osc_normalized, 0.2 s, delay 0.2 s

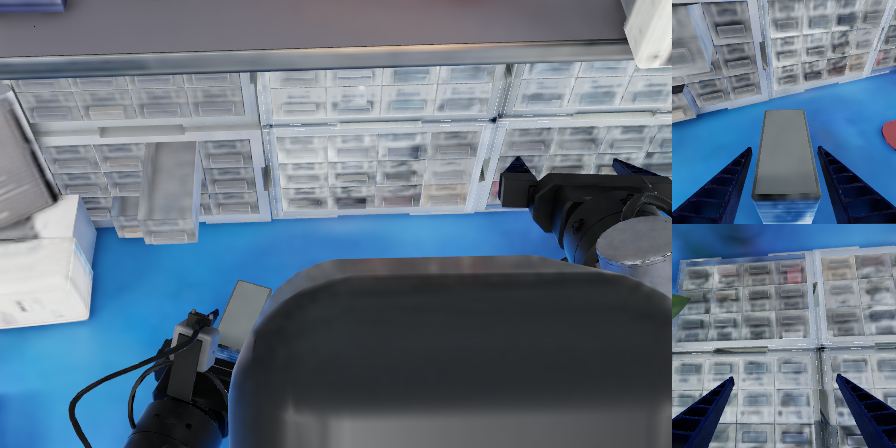R 508 -252 240, 83 -6 -56, 7 100 0, 103. L 419 114 69, 91 -33 -25, -35 -94 0, 67. Camera -24 21 944, 55 -2 -83, -4 -100 0

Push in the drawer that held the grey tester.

[0.000, 0.000, 0.000, 0.000, 0.000, 0.000, -1.00, 0.002, -0.001, 0.038, 0.000, 0.000, 0.000, -0.31]
